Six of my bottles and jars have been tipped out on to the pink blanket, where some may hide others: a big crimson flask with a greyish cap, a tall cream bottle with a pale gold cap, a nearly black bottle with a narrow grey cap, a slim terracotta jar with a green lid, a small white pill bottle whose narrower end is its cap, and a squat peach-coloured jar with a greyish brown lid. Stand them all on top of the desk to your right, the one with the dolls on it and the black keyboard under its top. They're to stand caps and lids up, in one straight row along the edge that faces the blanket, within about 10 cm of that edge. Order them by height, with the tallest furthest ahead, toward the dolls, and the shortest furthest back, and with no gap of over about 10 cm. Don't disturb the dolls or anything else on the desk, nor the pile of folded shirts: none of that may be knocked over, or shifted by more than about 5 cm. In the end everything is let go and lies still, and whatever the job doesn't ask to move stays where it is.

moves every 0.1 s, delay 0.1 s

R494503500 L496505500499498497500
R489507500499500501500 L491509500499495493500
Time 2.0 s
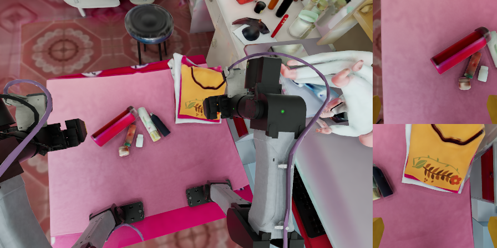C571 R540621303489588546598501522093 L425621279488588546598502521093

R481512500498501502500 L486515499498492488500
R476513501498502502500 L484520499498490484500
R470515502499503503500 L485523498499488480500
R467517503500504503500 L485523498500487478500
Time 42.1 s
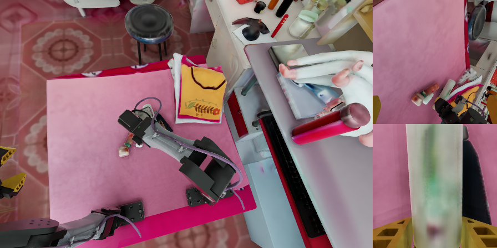C571 R485682302509591540592477531038 L386645260522566572511425565093

R526431501504523520490
R528439498502523520490
R529443496502524520490
R531446494502524520490
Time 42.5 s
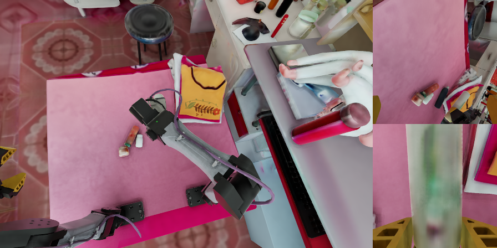C571 R495667303503591541599493509038 L386645260522566572511425565093

R531447492502524520490
R532449491502524521490
R534452489502524521490
R534454487502524521490
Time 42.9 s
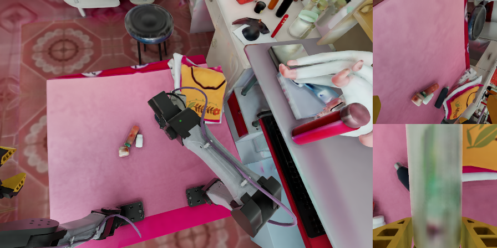C571 R505656302497590543598510485038 L386645260522566572511425565093

R535457486502524520490
R536460484501523520490
R536463483501523519490
R523470485501516515490
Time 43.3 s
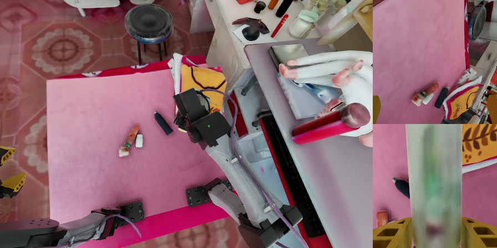C571 R518647300494589545589525462038 L386645260522566572511425565093

R522470484502516515490
R525469483502517516490
R521471486503515513490
R524468484504516513490
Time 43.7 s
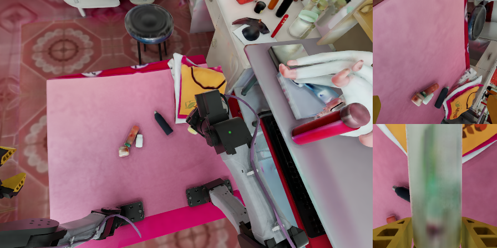C571 R528644297493589545577533445038 L386645260522566572511425565093

R524467482505517515490
R531465480505521517490
R534464478506523517490
R528465476506522517490
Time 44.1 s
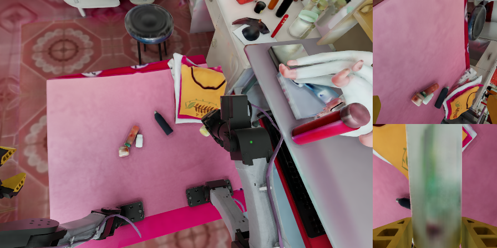C571 R539639293493588547559542431038 L386645260522566572511425565093

R525467476506521516490
R522468476507521516490
R521468477508520516490
R518467478510520515490
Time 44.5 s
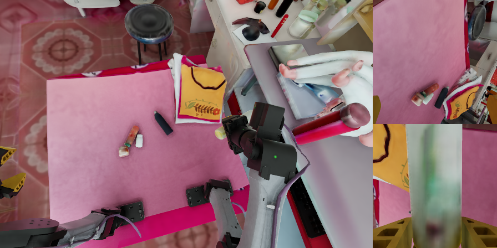C571 R551634287495586551531550419038 L386645260522566572511425565093

R515467479511519515490
R512466481513518513490
R511465482514517512490
R510464485515516511490
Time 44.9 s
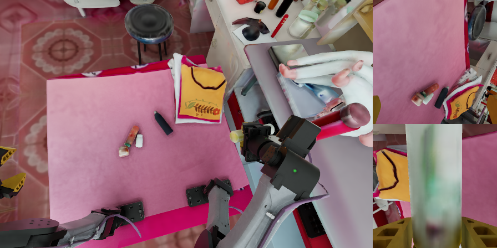C571 R562629282500582557500557418038 L386645260522566572511425565093

R510463487516515509490
R509463489517515508490
R510464491518514508490
R511463493518514508490
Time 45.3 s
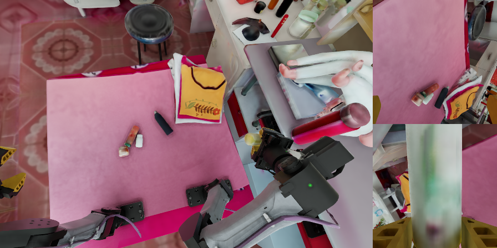C571 R570622276509575565474565428038 L386645260522566572511425565093

R512462494519514507490
R513462496519514507490
R514462496520514507490
R514461496520514508490
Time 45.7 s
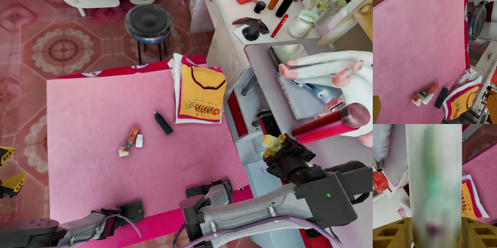C571 R581616272517568571454570445038 L386645260522566572511425565093

R516460496521514509490
R515460497521514511490
R515461498521514512490
R515464499521513514490
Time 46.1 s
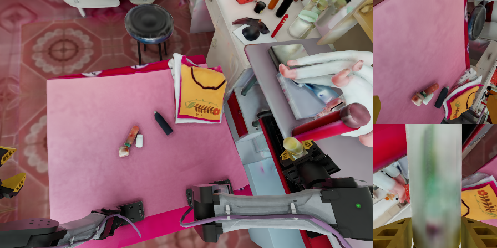C571 R591610268525560576437570466038 L386645260522566572511425565093

R515465498522513515490
R516467499522512517490
R516468499521512518490
R516470501521511519490
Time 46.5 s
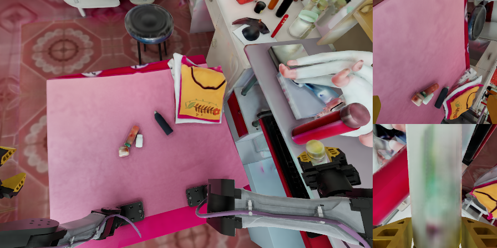C571 R602606265529553580422561487038 L386645260522566572511425565093

R516471501521511520490
R516474502521510521490
R517475502521509521490
R517478503520509522490
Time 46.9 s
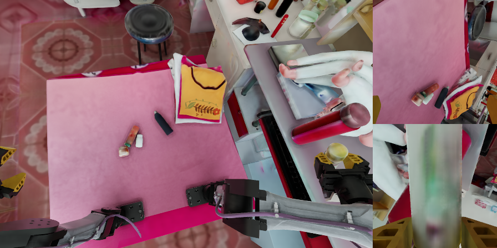C571 R612604263528547583409541507038 L386645260522566572511425565093

R518479503520508522490
R518482505520508523490
R519484505520508523490
R517490507518507520490
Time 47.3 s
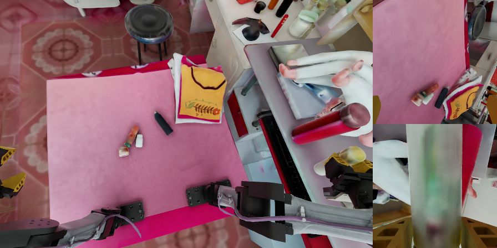C571 R620606262525544586404519519038 L386645260522566572511425565093

R514491507516506515490
R510491508514504511490
R504491508512502508490
R501493508510501506490
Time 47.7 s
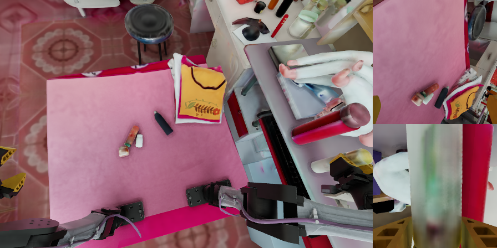C571 R626609262526541587404504527038 L386645260522566572511425565093

R498494508509500504490
R496495508509499503490
R494495508507499502490
R492496507505499502490
